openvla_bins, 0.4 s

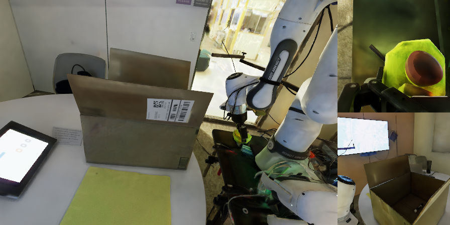R 385 128 865, 28 85 44, -11 48 -87, 86. Camera 628, 15 -84 -52

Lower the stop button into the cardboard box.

128 128 128 128 127 127 253
